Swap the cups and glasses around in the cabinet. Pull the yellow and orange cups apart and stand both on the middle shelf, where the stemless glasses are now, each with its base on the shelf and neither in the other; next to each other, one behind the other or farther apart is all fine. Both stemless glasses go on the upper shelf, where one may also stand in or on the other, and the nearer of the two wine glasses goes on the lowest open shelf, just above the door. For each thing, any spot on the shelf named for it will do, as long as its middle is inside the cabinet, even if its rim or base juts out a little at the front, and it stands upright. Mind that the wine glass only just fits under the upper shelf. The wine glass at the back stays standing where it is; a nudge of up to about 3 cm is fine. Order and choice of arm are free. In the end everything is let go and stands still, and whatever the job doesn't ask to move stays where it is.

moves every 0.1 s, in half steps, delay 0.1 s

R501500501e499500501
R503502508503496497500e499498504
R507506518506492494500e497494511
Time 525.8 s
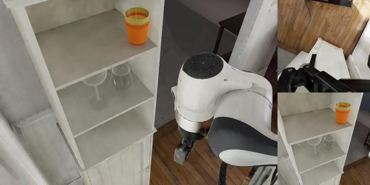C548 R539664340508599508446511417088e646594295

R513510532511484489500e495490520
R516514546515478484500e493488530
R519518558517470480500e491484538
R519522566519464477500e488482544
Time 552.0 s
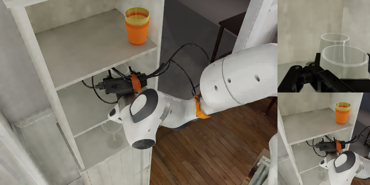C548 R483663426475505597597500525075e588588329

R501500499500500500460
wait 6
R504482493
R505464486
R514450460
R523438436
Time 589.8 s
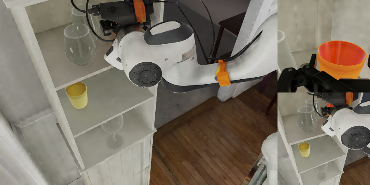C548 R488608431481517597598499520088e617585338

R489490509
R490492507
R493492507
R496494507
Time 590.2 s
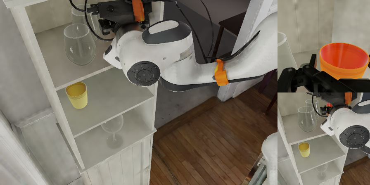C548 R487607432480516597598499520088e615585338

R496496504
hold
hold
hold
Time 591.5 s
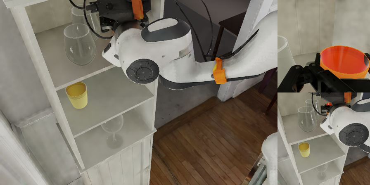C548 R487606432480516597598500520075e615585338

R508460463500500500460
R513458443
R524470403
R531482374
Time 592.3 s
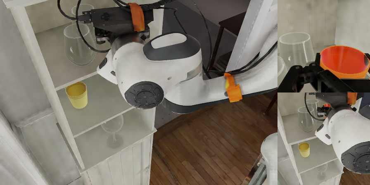C548 R487600406479516597598500521075e620585337

R549510352
R546522372503498500490
R543552416501496501490
R540576453501494504490
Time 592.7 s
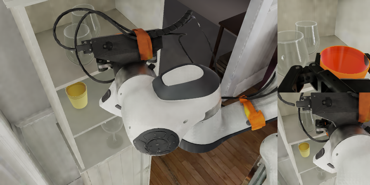C548 R490601382478517596597498523075e624585336

R538614498501490504490
R537640528503484506490
R530656546503478506490
R528660558504476507490
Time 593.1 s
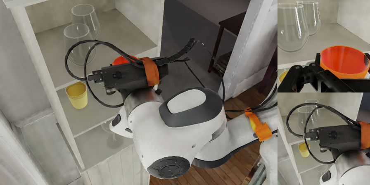C548 R493618380474518595596497527075e626586338

R525658566502476507490
R519652566502478507490
R505636578502482507490
R491620586503486506490
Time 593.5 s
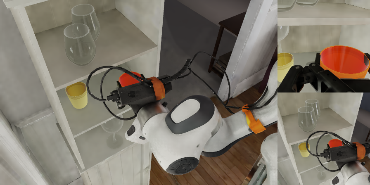C548 R494643390464518591593498537075e628587340

R473598599504492507490
R459584608506496506490
R455570601506498506490
R450560591507498504490
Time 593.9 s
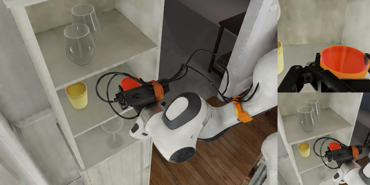C548 R493659404460519590591499541075e621586339

R459548569507498504490
R465540550506498503490
R475524531504498504490
R483508520504498504490
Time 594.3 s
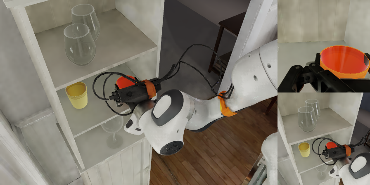C548 R488667413460518590591499541075e607585335

R492502514
R497502511
R500502508
R502502510
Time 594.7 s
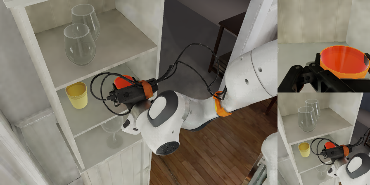C548 R486668414460517590591499541075e603585333

R502502507
R503502506
R501502501
hold
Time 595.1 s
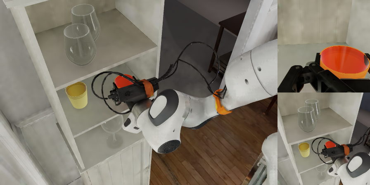C548 R486668415459516590591500542075e603585333

hold
hold
hold
R500502497500500500514
R500502497500500500514
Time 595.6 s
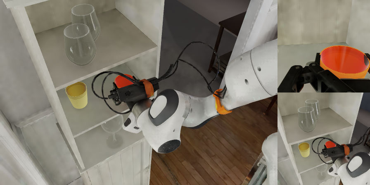C548 R486668415459516590591500542074e603585333

R500500497500500500514
R500500497500500500507
hold
R501494501
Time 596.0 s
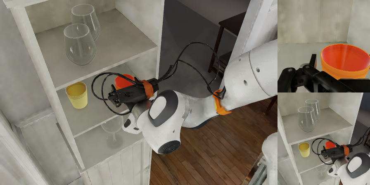C548 R486669415459516590591500542088e603585333

R503494503
R501494501
R503494500
R501494499
R501494499
R501494499
R501496499
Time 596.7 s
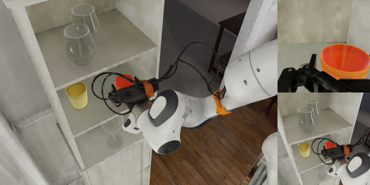C548 R486668415459516590591500542088e603585333

R513494487
R525494474
R539494446
R550494423
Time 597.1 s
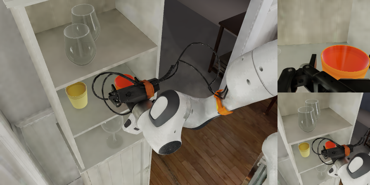C548 R487667413458515589591501542088e605585334

R559494404
R563494394
R565494393
R566496394
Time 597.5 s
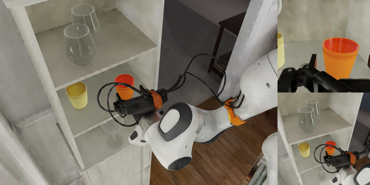C548 R492666400458515589590501543088e614584336

R558498411
R553500428
R538502458
R527504478
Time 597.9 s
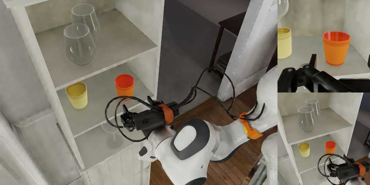C548 R499665387457515589590502543088e623585337

R518506493500502494500
R513506496500504494500
R510508498500504494500
R508508497500504494500
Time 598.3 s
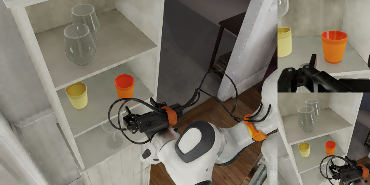C548 R500664386458515589590502543088e625586338

R506506497
R503506497
hold
hold
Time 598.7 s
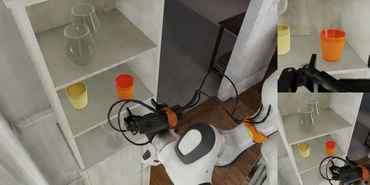C548 R501665385459516590591500542088e625586339

hold
hold
hold
hold
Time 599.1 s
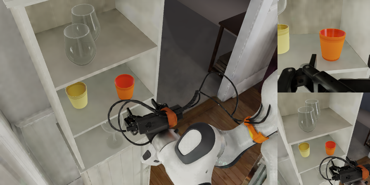C548 R501666385459516590591500541088e625586339

hold
hold
hold
hold
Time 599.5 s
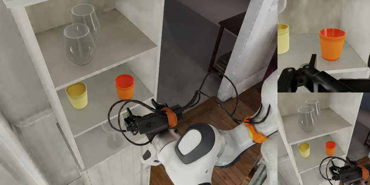C548 R501666385459516590591500541088e625586339

hold
hold
hold
hold
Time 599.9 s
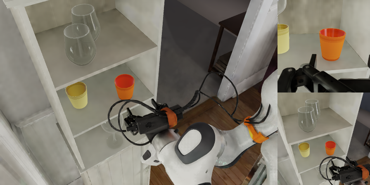C548 R501666385459516590591500541088e625586339

hold
hold
hold
hold
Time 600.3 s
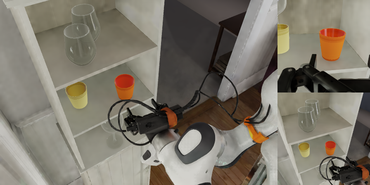C548 R501666385459516590591500541088e625586339

done
